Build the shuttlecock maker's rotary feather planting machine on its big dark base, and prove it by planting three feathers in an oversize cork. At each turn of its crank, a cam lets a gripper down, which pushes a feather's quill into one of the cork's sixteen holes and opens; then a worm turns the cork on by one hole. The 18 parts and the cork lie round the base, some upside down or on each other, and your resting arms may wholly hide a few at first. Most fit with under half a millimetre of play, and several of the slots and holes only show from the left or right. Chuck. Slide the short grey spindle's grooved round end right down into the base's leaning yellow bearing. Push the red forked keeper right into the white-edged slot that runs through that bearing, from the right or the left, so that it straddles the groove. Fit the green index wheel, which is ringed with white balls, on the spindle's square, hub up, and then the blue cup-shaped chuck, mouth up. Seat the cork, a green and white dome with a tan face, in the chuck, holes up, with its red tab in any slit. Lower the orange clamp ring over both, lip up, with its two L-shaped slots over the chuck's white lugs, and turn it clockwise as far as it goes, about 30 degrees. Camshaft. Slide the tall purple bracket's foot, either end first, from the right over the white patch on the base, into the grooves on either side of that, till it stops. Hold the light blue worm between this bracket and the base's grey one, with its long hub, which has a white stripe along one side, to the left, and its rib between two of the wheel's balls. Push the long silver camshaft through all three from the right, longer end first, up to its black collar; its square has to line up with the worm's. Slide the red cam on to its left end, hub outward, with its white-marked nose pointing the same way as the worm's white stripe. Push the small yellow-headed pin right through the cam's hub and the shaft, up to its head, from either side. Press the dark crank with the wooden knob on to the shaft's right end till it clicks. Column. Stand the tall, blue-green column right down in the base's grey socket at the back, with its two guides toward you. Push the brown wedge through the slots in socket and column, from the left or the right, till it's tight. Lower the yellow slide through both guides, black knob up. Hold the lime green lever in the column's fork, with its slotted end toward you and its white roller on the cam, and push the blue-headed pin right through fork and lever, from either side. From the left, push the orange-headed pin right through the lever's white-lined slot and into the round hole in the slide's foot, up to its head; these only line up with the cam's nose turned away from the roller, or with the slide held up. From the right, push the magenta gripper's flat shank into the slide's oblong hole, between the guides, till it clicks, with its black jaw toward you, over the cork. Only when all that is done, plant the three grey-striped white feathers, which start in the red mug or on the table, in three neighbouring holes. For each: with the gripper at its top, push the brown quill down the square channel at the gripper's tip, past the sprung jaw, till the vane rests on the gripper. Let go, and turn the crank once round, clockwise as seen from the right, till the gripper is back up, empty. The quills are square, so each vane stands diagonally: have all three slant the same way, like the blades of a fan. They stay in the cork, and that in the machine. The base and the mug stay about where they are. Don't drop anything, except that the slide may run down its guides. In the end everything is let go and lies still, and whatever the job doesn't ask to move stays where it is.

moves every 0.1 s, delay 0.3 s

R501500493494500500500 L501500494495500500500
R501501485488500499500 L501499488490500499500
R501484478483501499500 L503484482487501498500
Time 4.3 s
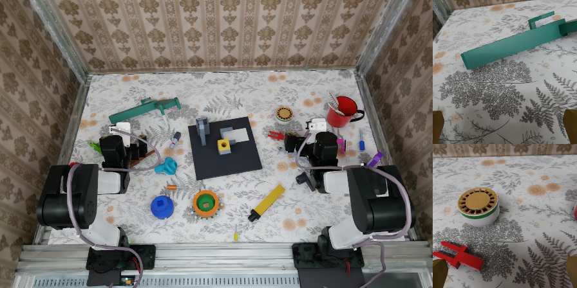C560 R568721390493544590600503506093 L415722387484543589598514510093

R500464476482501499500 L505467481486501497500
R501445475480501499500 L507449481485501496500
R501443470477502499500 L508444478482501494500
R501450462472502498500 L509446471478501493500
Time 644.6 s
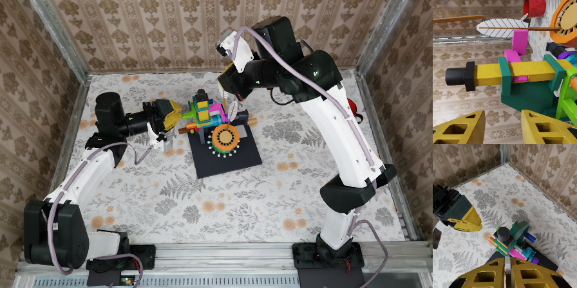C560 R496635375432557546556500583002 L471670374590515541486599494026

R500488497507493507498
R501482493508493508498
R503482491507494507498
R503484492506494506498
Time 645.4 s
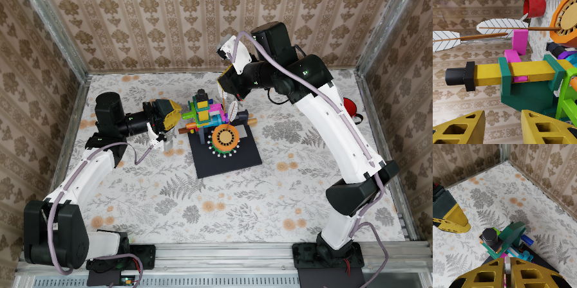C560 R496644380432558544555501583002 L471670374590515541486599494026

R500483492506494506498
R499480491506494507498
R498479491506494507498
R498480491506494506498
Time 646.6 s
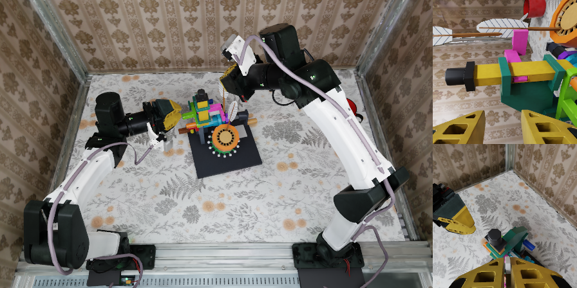C560 R497641378427553543551500586002 L471670374590515541486599494026

R500504502
R500504502
R500504502
R500504502
R500504502
R500504502
R500504502
R500503502
R500502501
hold
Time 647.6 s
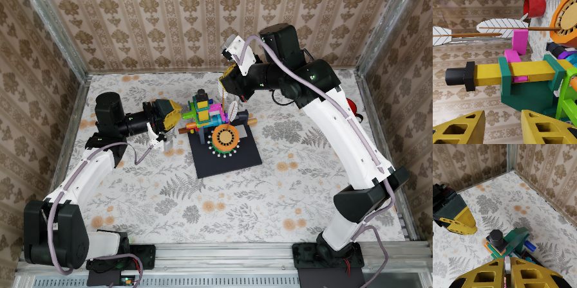C560 R497641378426552543551501586002 L471670374590515541486599494026

hold
hold
R500500498500499500498
R500501496501497501498
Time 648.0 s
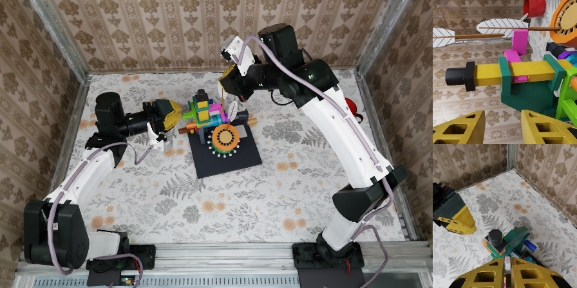C560 R497642379427553542551501586002 L471670374590515541486599494026

R500501497
R501501498
R501497498501498502498
R501497497
R501498497
R501499498502499502498
R500497497502498502498
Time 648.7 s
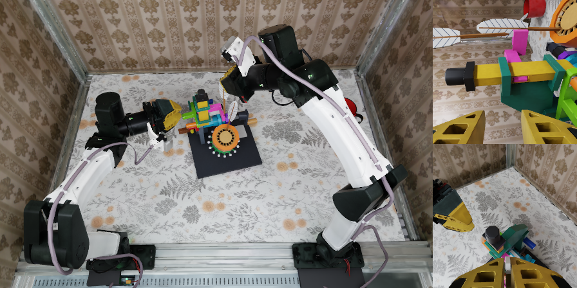C560 R498644379427554542551501586002 L471670374590515541486599494026

R500494496503498502498
R500491495504498503498
R500492495504498503498
R500492495504498503498
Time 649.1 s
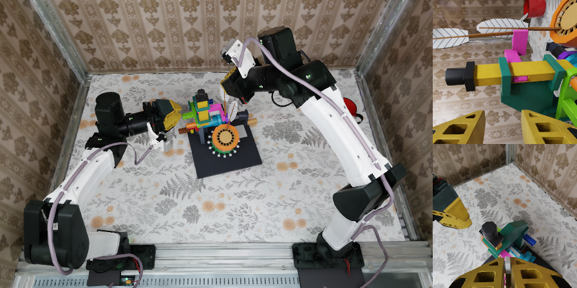C560 R498646380428556541551503586002 L471670374590515541486599494026

R501488494504498503498
R501485494505498503498
R501484493505498503498
R501484493505498503498
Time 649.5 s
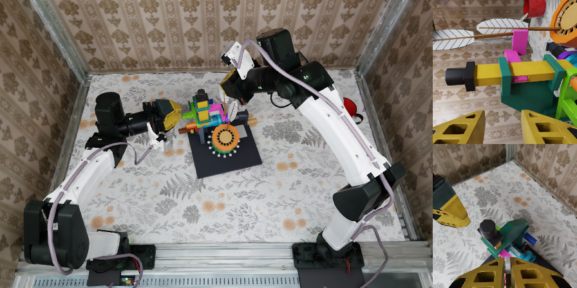C560 R498648380428556541551503586002 L471670374590515541486599494026

R501486494504498503498
R500490495503499502498
R499496497
R499502500
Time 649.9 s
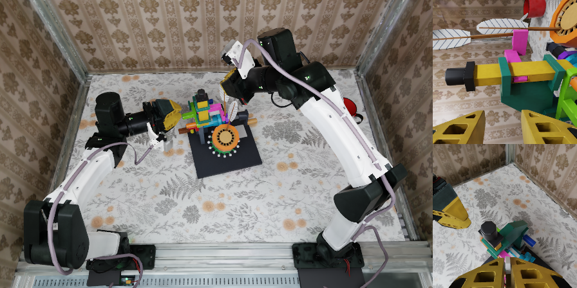C560 R498646380427555542551502586002 L471670374590515541486599494026

R499504500
R499504500
R499504500
R499503501
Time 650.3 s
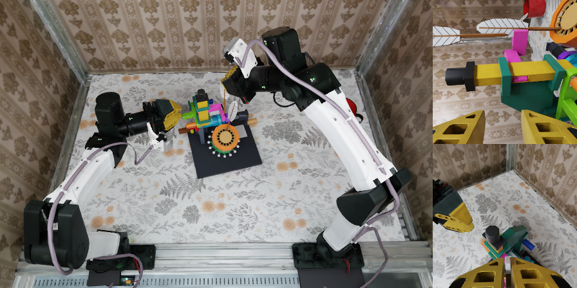C560 R498643379426552543550500587002 L471670374590515541486599494026

R500502501
R500502501
hold
hold
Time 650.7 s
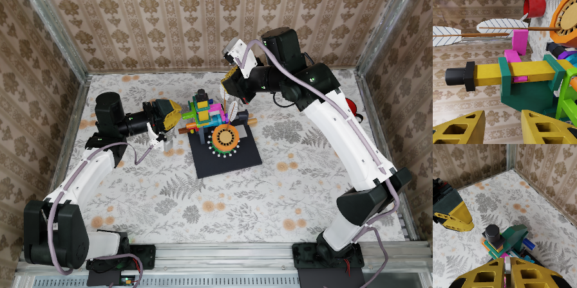C560 R498644379426552542550500587002 L471670374590515541486599494026

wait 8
R499502500499499500498
R499502500
hold
R498501499
R498502499
R499502500
R499503500
R499503499
R500503499
R500504500
R500504500
R500502500
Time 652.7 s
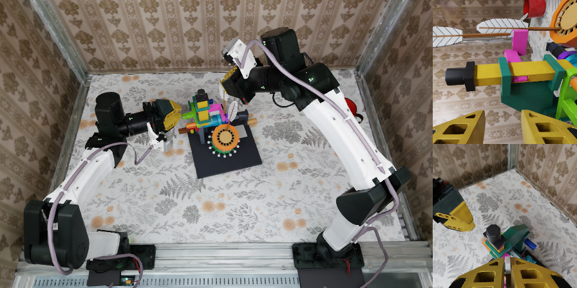C560 R498644379426552542549501587002 L471670374590515541486599494026

hold
hold
hold
hold
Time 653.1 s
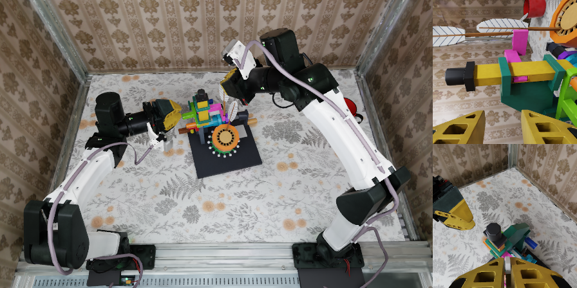C560 R498645379426553541549502587002 L471670374590515541486599494026

hold
R500498500
R500497499
R500497499
R501495499
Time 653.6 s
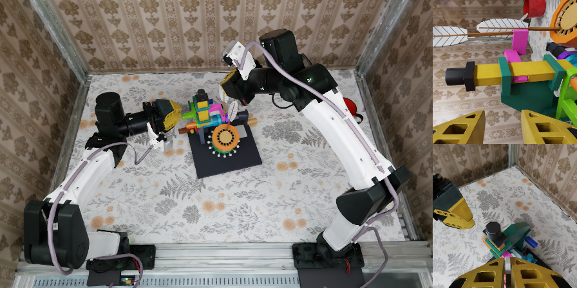C560 R498646379426554541549502587002 L471670374590515541486599494026

R501496499
R501496499
R501496499
R501498498501500501508
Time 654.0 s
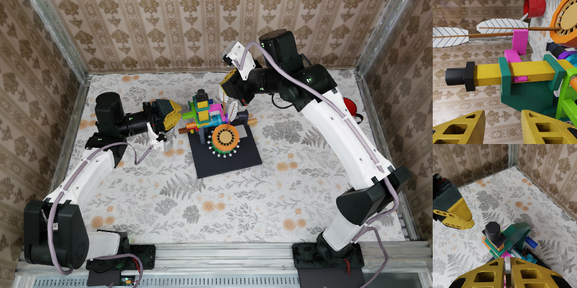C560 R497646379426553541549502587002 L471670374590515541486599494026

R502499497
R502502497
R502502497
R501503498500499500500
R501505498
R501506498
